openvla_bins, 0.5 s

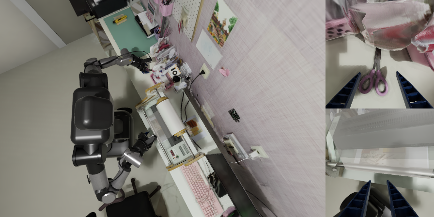R -97 194 1212, 31 -37 88, 58 80 13, 33. L -143 -369 1521, 54 13 83, 20 94 -28, 71. Camera 1426, 0 -24 -97

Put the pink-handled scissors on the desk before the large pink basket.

128 128 128 128 128 128 81 133 126 142 137 155 146 178
